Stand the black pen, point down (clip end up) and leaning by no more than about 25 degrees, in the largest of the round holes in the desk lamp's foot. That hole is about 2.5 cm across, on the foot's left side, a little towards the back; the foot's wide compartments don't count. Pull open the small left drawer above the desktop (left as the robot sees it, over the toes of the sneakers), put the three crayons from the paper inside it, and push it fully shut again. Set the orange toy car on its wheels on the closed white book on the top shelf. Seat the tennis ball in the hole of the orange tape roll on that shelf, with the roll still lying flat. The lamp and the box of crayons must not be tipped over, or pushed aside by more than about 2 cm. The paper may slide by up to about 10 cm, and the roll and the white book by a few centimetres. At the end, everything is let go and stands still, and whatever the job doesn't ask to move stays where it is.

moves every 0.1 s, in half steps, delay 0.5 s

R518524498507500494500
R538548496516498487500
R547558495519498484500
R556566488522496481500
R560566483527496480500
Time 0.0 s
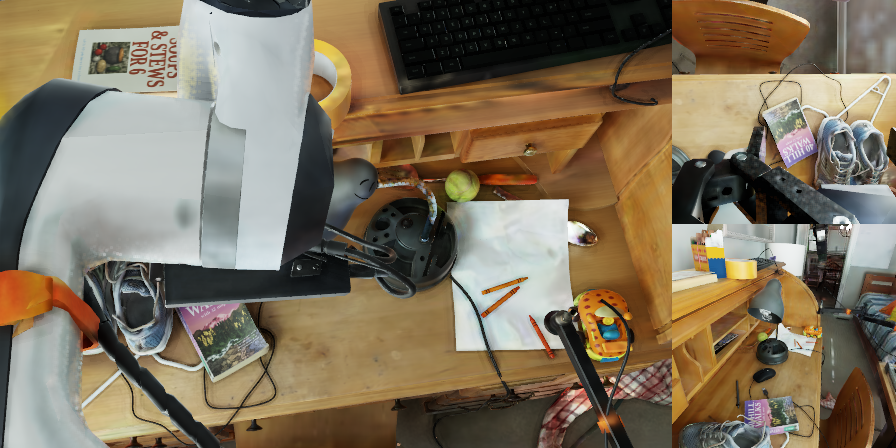C569 R473655287485595471402481489088e487584186

R566570480529496479500
R551552479524496483500
R552554477524496483500
R555558480526494482500
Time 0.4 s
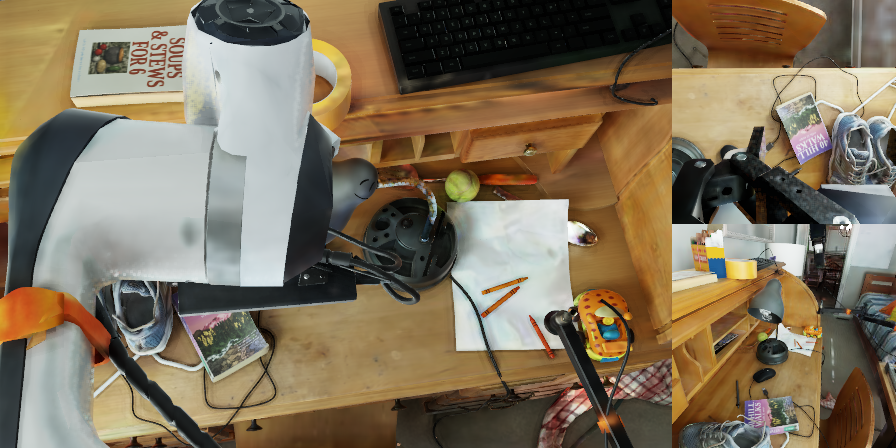C569 R478663288491597476401488488088e487584184

R562566483529494479500
R551554483524496483500
R552554482524496482500
R555556485525496480500
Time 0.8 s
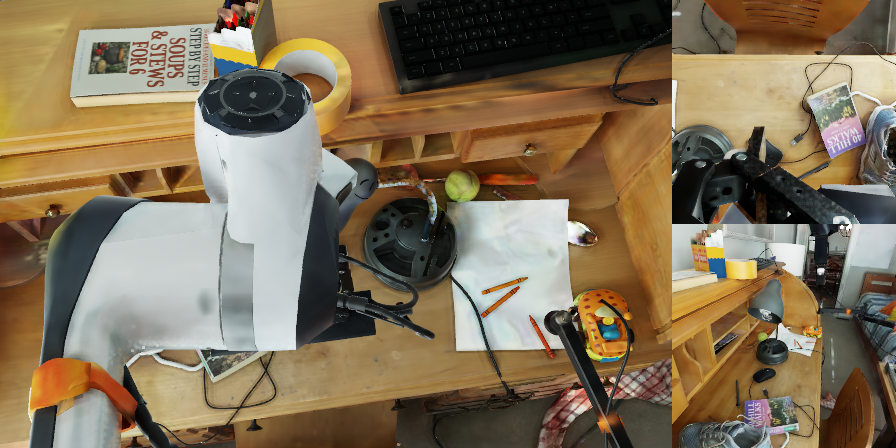C569 R486673287500599486401498486088e487585177

R561564485528496479500
R549550485522498483500
R552548494521500485500
R557546507520500486500
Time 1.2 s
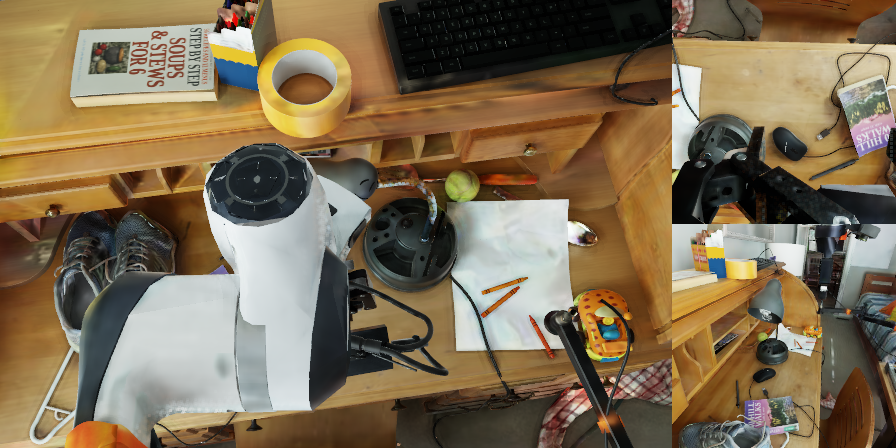C569 R494682287508600496401508485088e487585171

R564550516520500486500
R570550529516500491500
R571552543512500496500
R575550555509500499500
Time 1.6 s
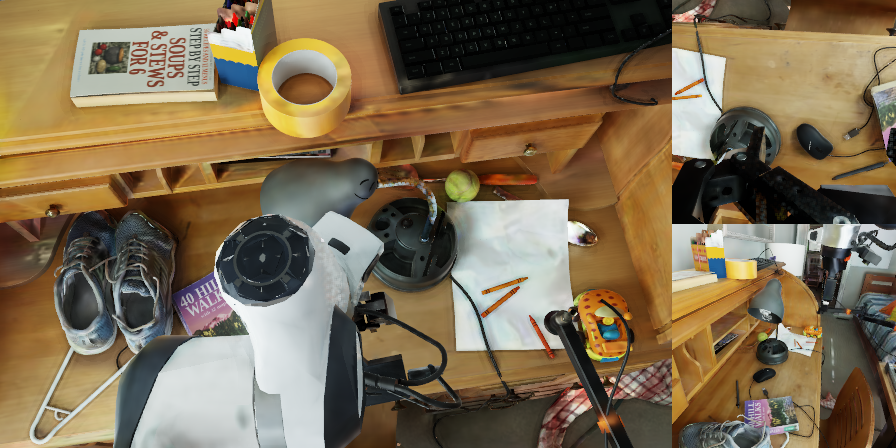C569 R501692286517598506403517484088e486586168

R558538548
R563538554
R566536562
R576538570503498499500
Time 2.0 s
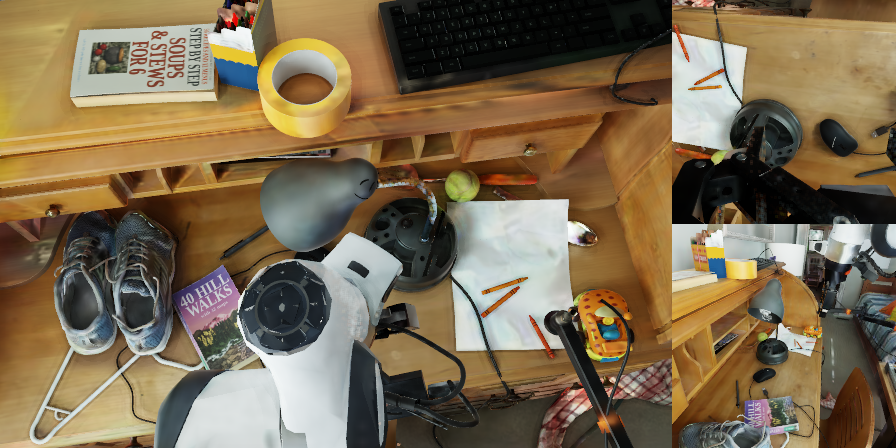C569 R510698288521597514404523485088e485586170

R565532559
R569536561502498501500
R567538565
R573540571504498501500
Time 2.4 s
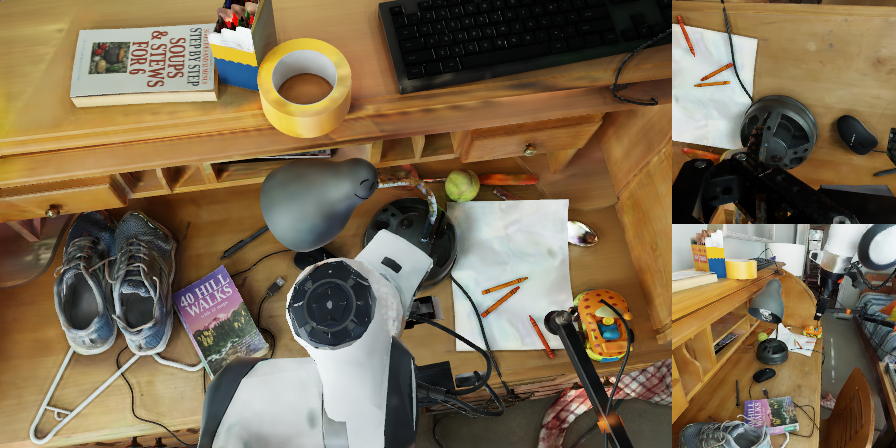C569 R517704294520597516404522486088e487584180

R560532560
R562536562504498501500
R565538564
R573542571506498502500
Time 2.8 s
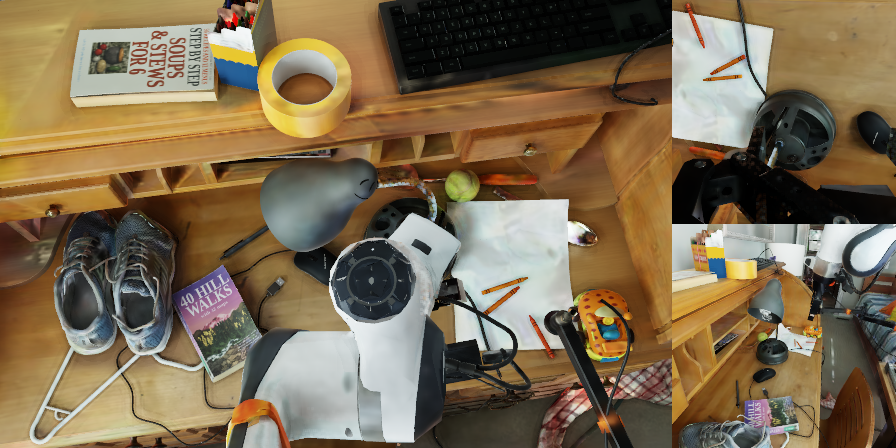C569 R526709301520597517404522486088e490585192

R563534559
R566538562
R567538565504498501500
R573540571
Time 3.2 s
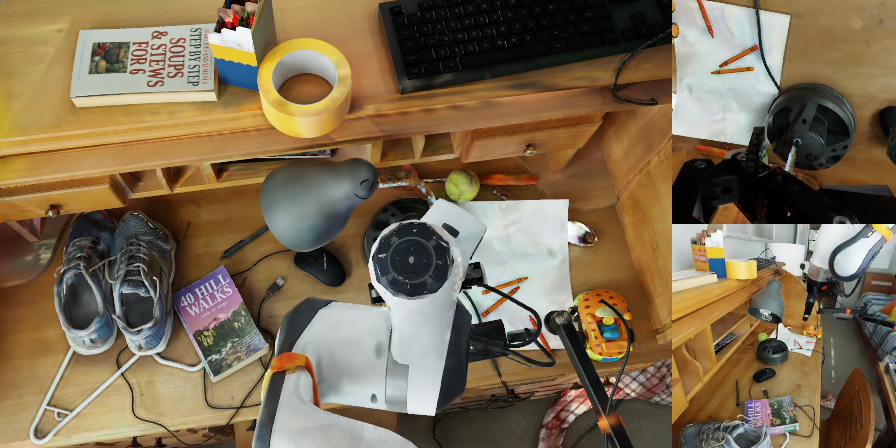C569 R534714308519597518403521486088e492587203

R562532561
R563536563504498501500
R562540567506498502500
R568542574507498503500
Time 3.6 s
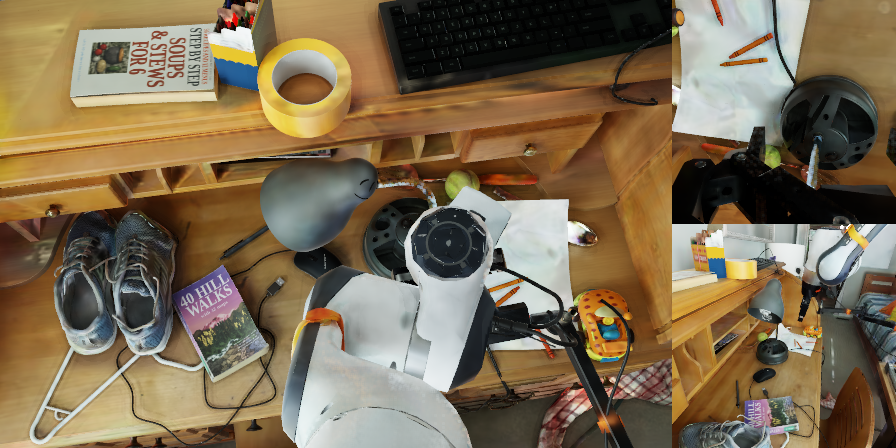C569 R542720314518597519403520486088e494590214

R559534564506498502500
R560538566
R563540570506498502500
R567542575507498505500
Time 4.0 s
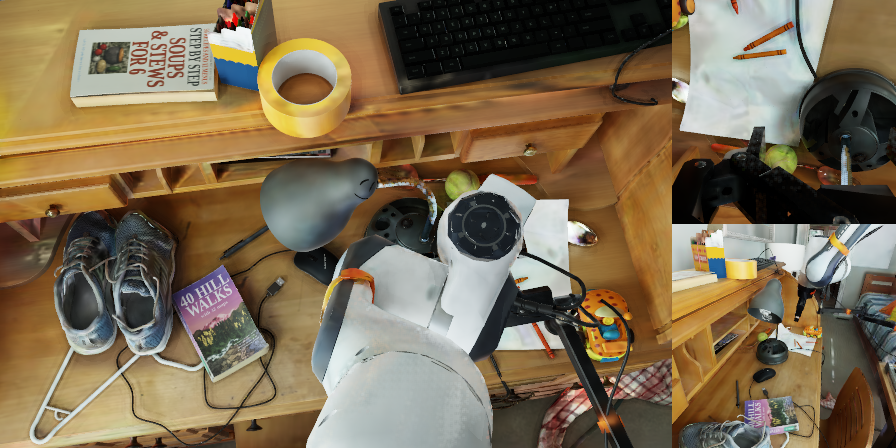C569 R552725322516597519403519486088e498596224

R553534561507498505500
R549540566509498510500
R542546574512498518500
R532536566512498518500
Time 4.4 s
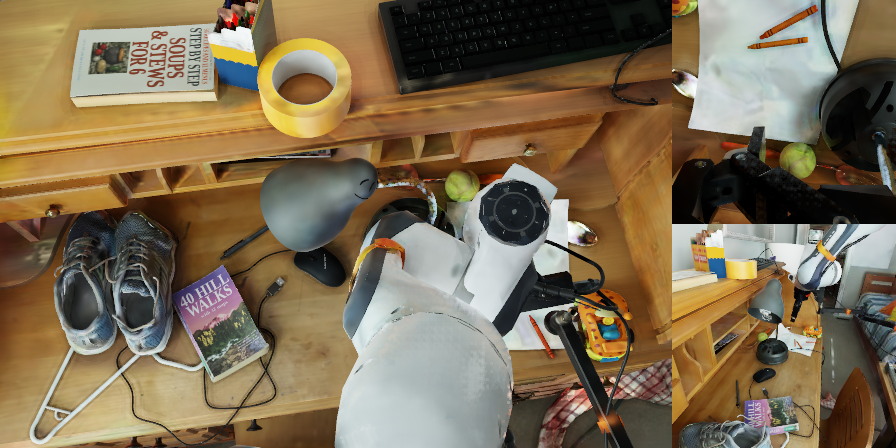C569 R559730328516597520403519486088e503601231

R521542568516498525500
R507546569520498536500
R496550578526496544500
R494552581529496548500
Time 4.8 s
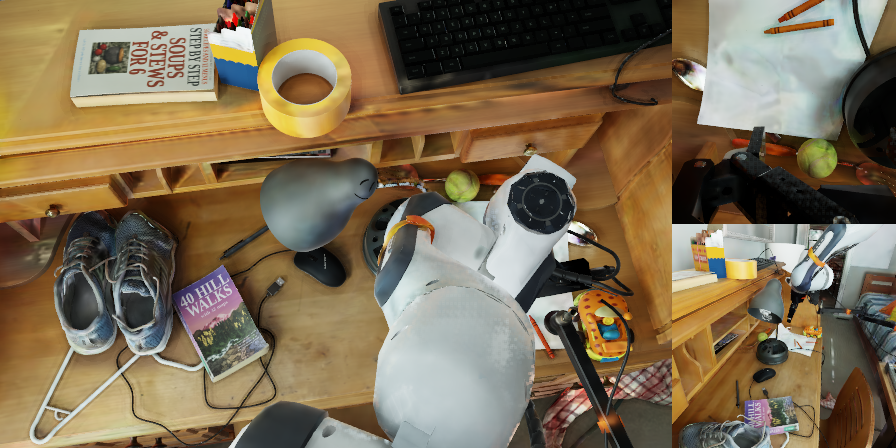C569 R565736336512596524402516487088e509608237

R499552581529496546500
R498546577526498542500
R499538570524498537500
R500522556518498526500
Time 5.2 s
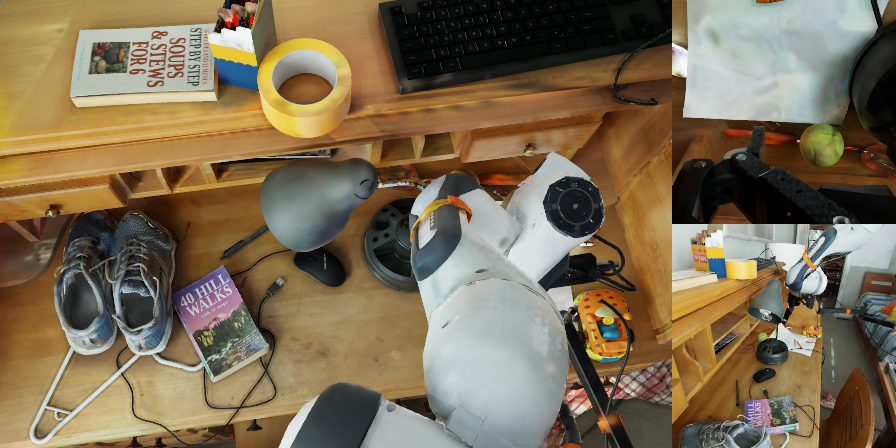C569 R566743344499595532401503487088e519616239

R498514549517498522500
R499508542516498519500
R496504539514498518500
R498504533513498516500
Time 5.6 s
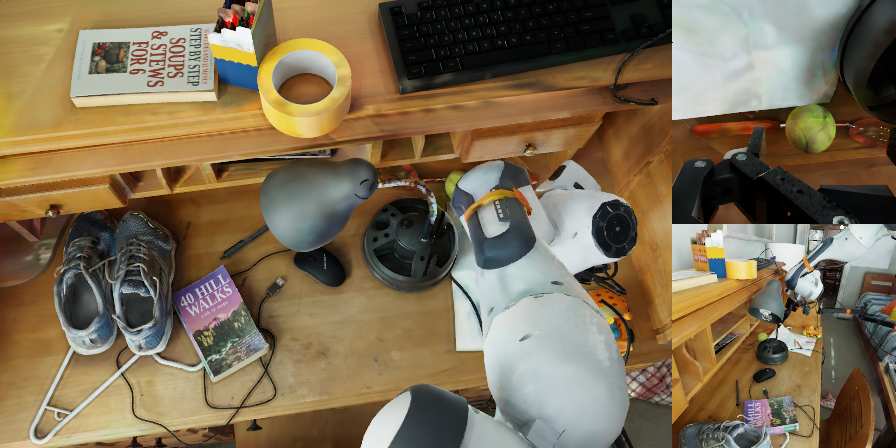C569 R565751351480588542402484486088e531626240

R501506530513498516500
R500506528511496515500
R500506528511496515500
R501502524512498513500
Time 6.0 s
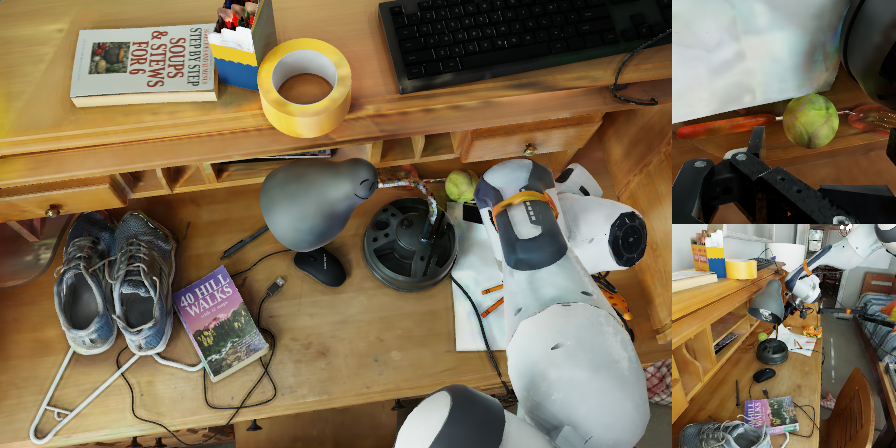C569 R564754356472584547404476485088e537634240

R503498520509498510500
R502494516508498507500
R501490513506498507500
R500488511505498504500
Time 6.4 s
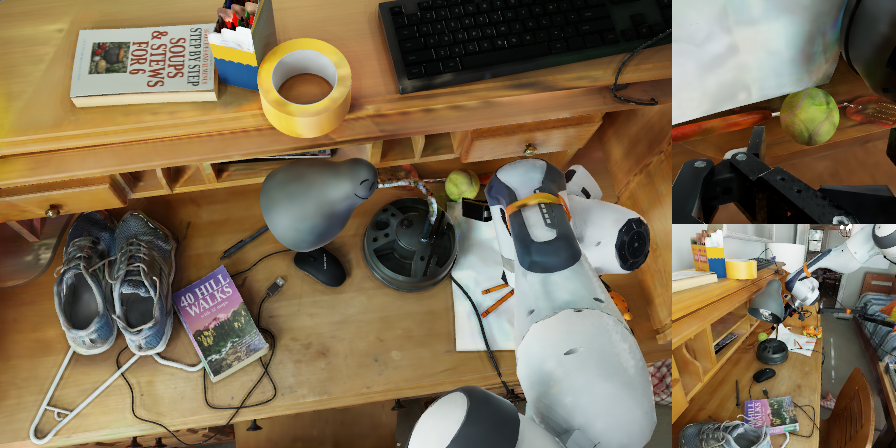C569 R564756359467580550406471484088e539638240

R501490509505498504500
R502492507
R501496503
hold
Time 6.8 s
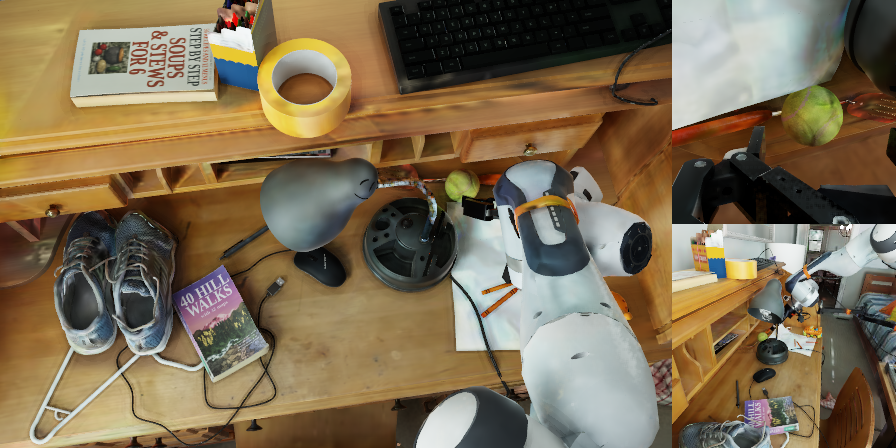C569 R564757360465578551406469483088e540641240

hold
hold
hold
hold
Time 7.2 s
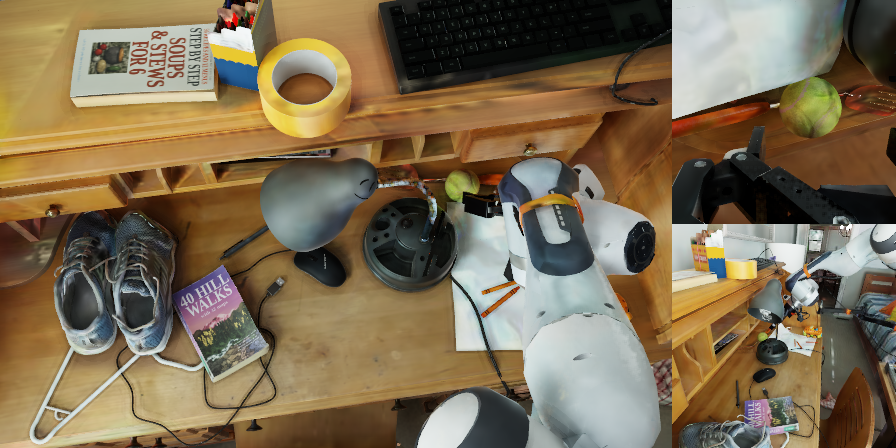C569 R564755362464577553407468482088e541641240

hold
hold
R496512511
R489522522503500499500
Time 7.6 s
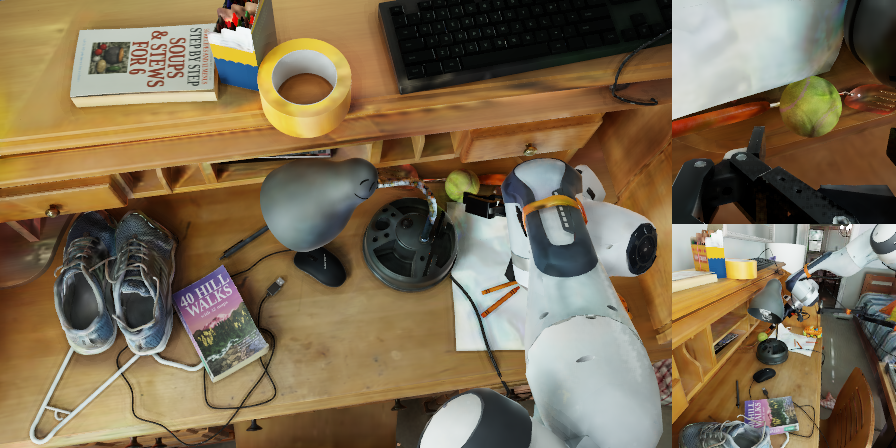C569 R564756362463576553407468482088e541643240

R484536537
R480548546503502499500
R480554550
R484554552503504497500
R490550548502504494500
R494546543502506494500
R496542537500506494500
R495540530500504494500
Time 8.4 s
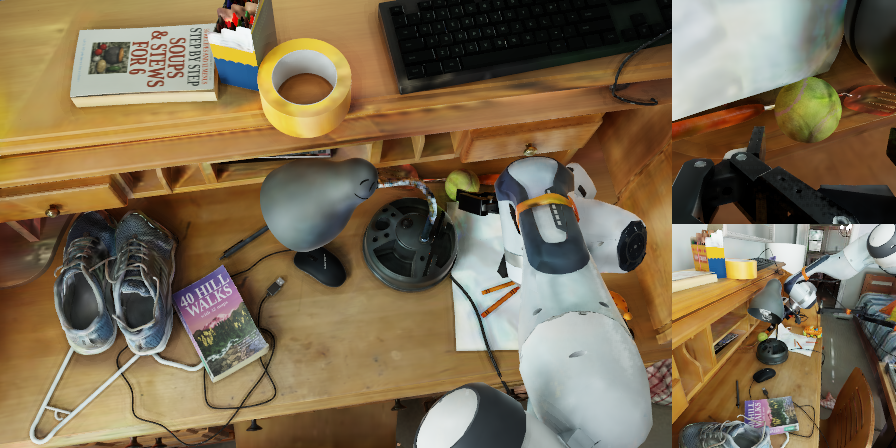C569 R560760365461575553408466480088e540647242

R500530523500504494500
R504522517498504493500
R510514513498504493460
R512508509498504493460
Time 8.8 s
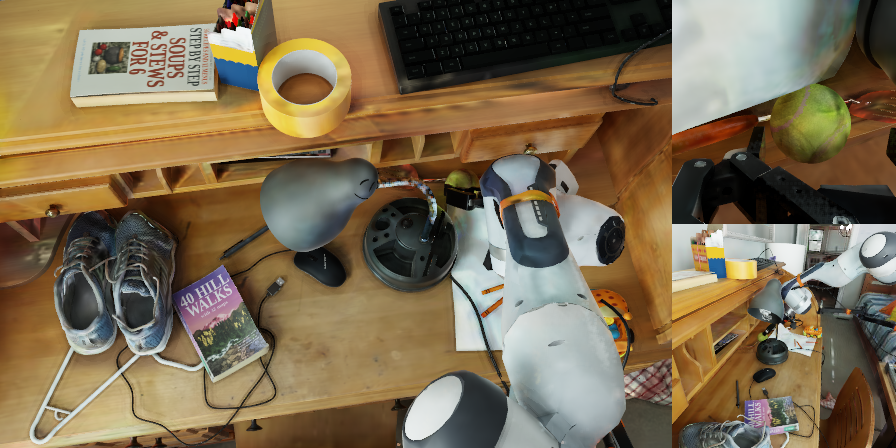C569 R557766370461574554408466480088e539654246

R510506508498504493460
R509508505498504493460
R505508504498504495460
R502510501498502495460
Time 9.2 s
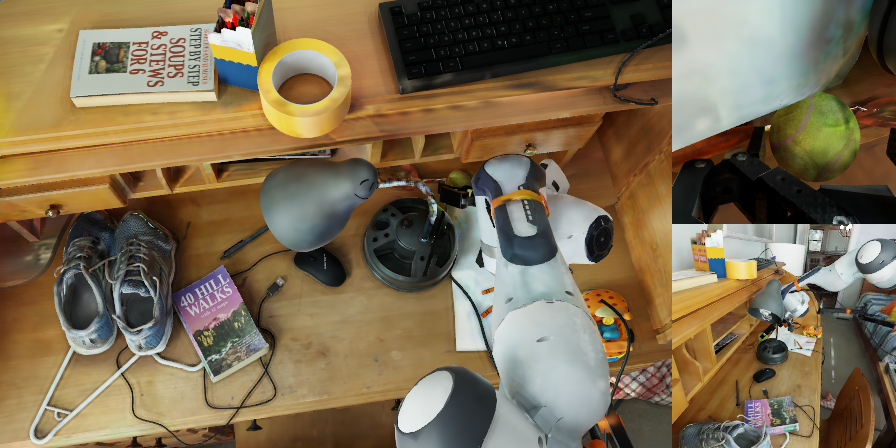C569 R555769372461574555408466480085e538658247

R501510498497502497460
R501510496497502497460
R502510494
R502510494
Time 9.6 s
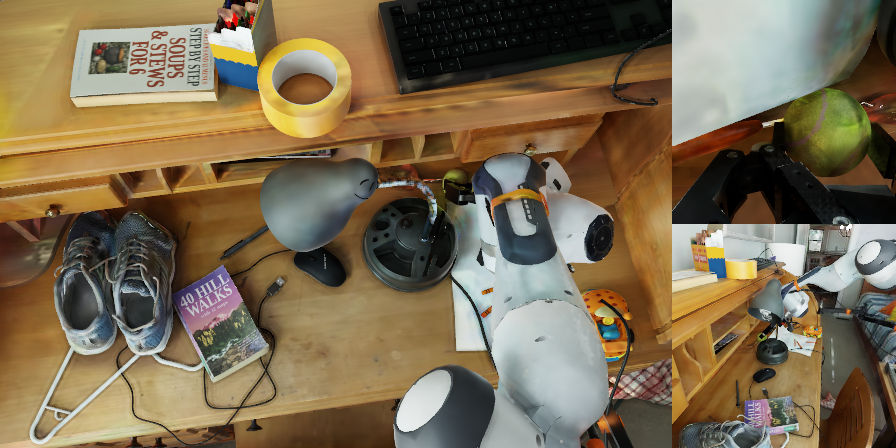C569 R557769374462574556407468481062e538658247

R503510493
R503508493
R513486477
R524462460494500498490
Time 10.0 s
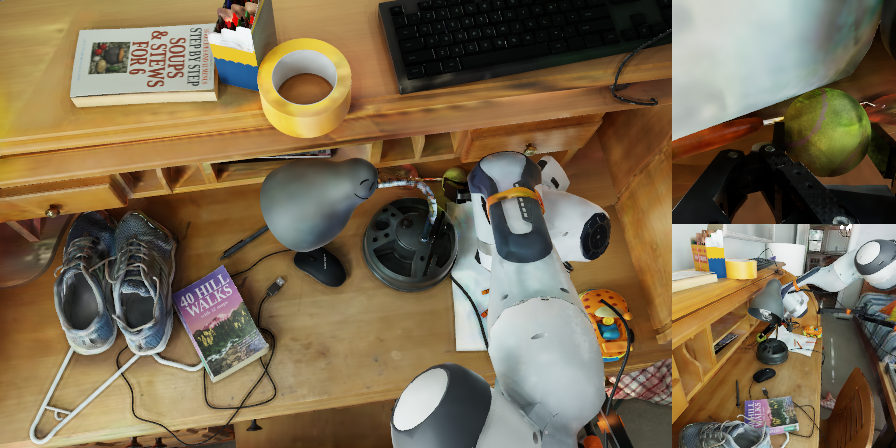C569 R556769374463574556407468481062e537658248

R538432435490502492490
R547400413487502490490
R547374396483504489490
R527392409484502492490
R522392399482502491490
R502426417485500494490
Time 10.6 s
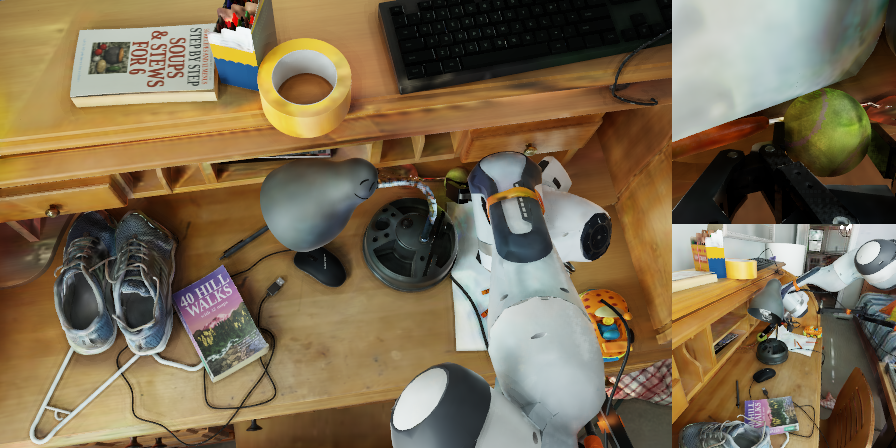C569 R561767372467576556406471483062e538653246

R492452432488500498490
R483472449491498501490
R483484461493498502490
R484488470
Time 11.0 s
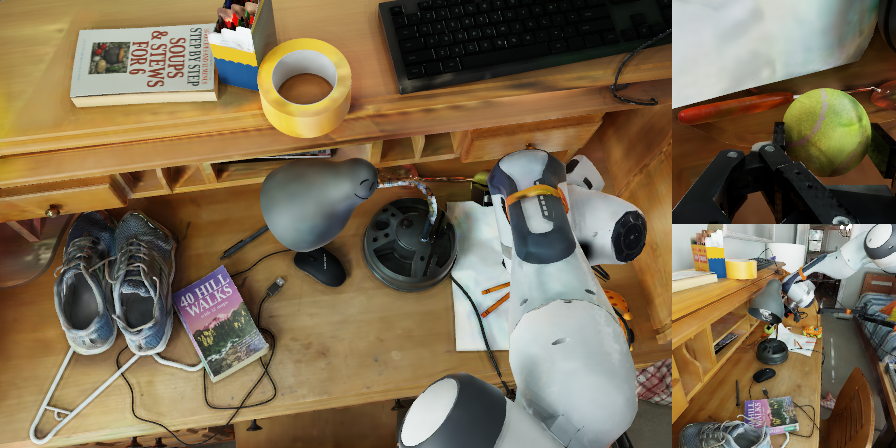C569 R569754365472580553404475487062e538642243

R488486476
R489484479
R491484484
R493490491
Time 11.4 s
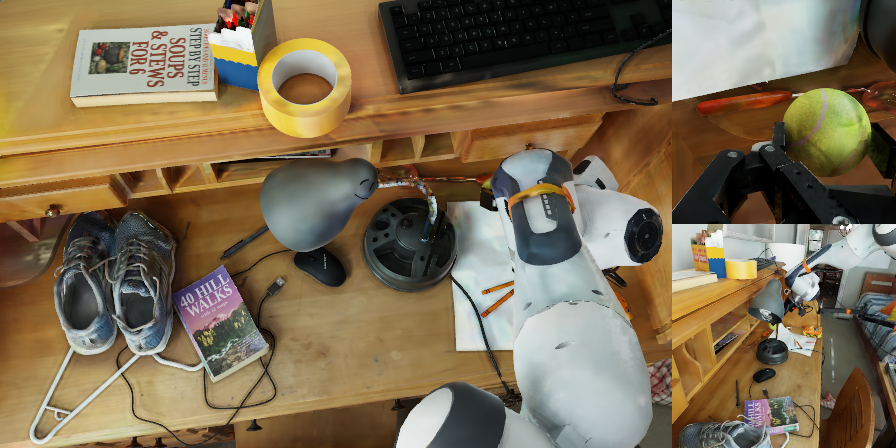C569 R569750359474583550403477488062e536634240

R493496497
R493500502
R496504505
R498502506
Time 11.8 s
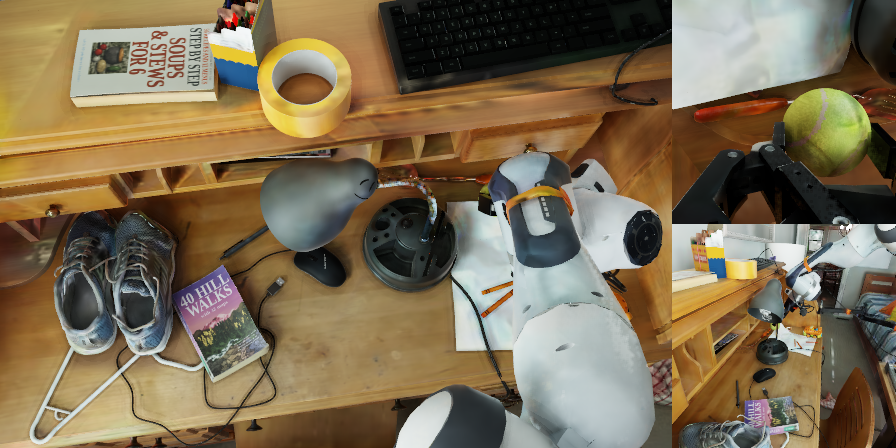C569 R568749357474583549403477489062e536632239

R500502506
R502502505
R502504505
R502504505
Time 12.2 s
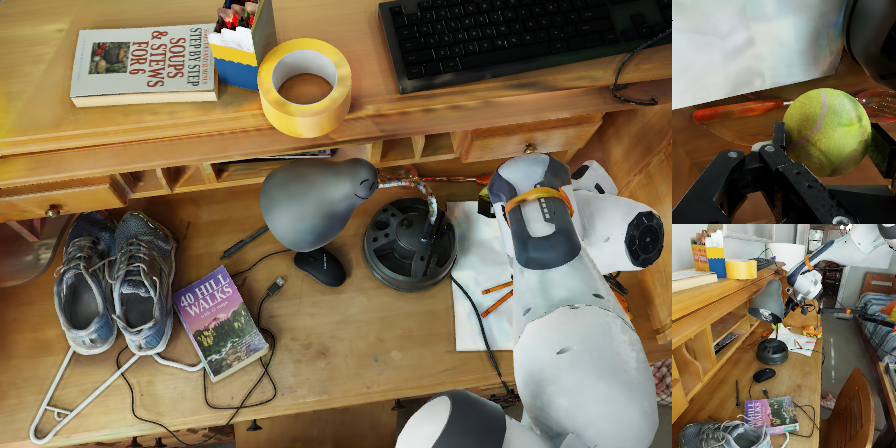C569 R567748356474584548403477488062e536630239

R502504505
R502504507
R502502507
R502502507
R502502505
R503502503
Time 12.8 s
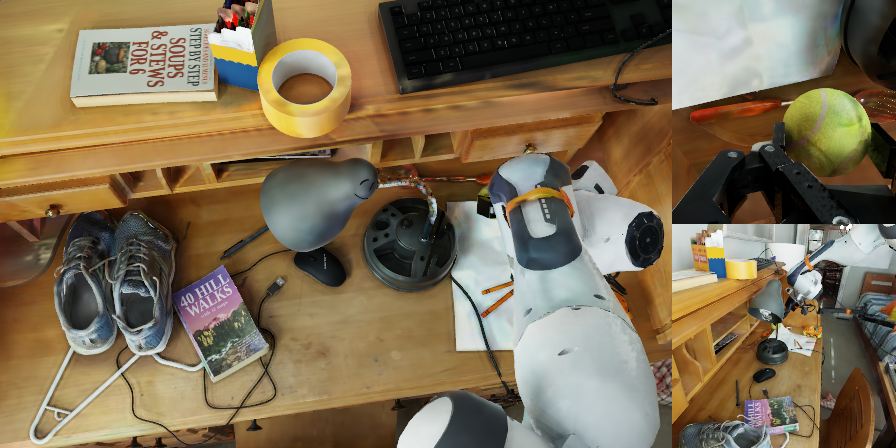C569 R567748355473584548404476488062e536630238

hold
hold
hold
hold
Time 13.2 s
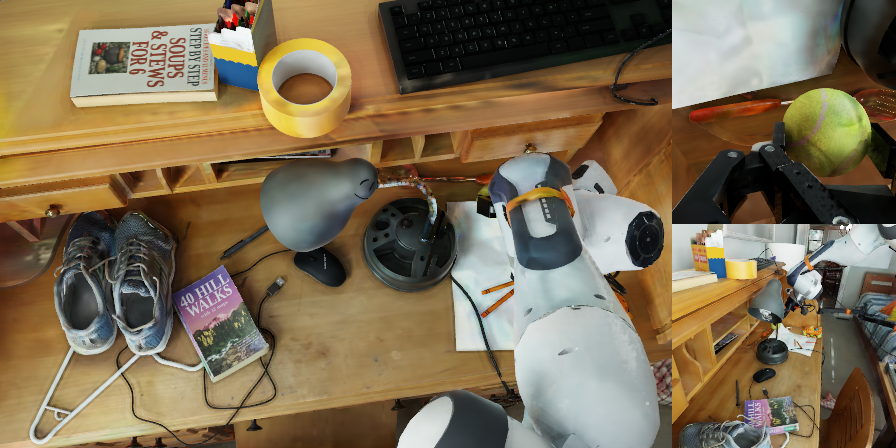C569 R567748356473583548404476488062e536630239

hold
R489476479494498489490
R481454456487496478490
R467426429478496463490
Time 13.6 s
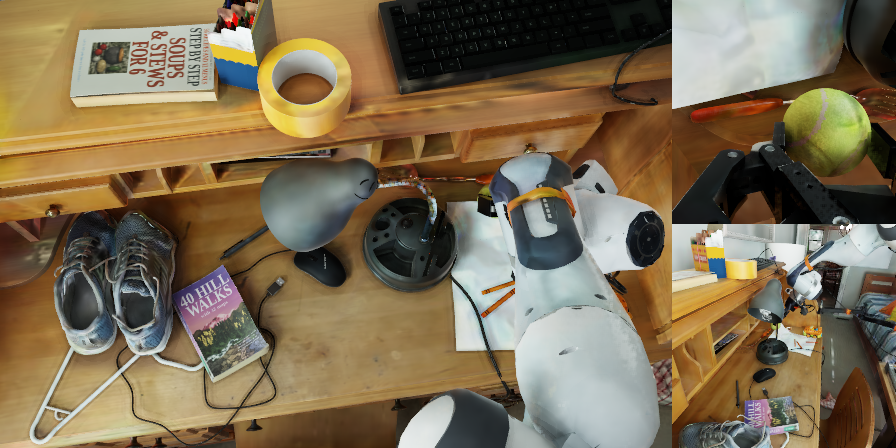C569 R568748356473583549404476488062e535630239

R461400408471498452490
R451380393474502451490
R461400408482506463490
R460396399487508467490
R460394392496512471490
R451384389504516474490
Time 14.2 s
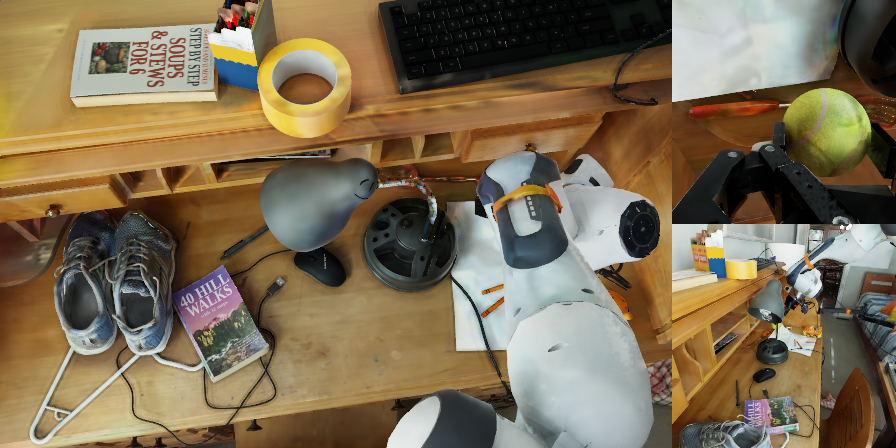C569 R565744353480589541402485485062e530623238

R436368387511518476490
R448396407511514483490
R445392404513514484490
R444388401515516484490
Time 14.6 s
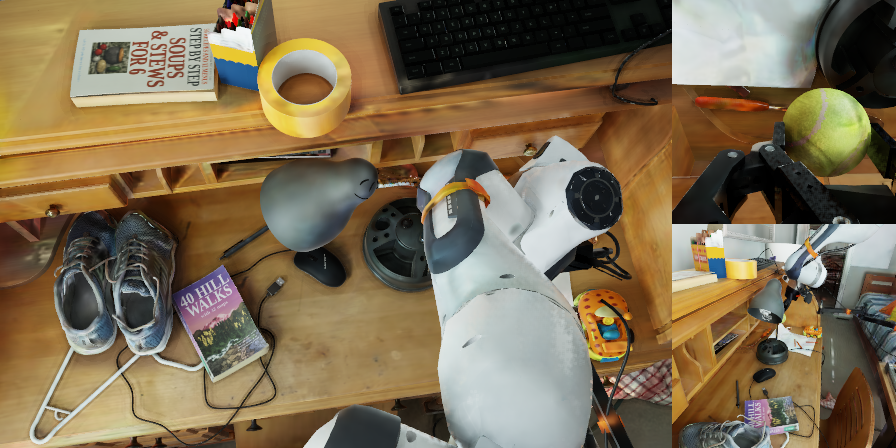C569 R559730344495594534401500486062e515607233

R438376399517520483490
R427364407518518486490
R441394426515514489490
R440390434516512493490
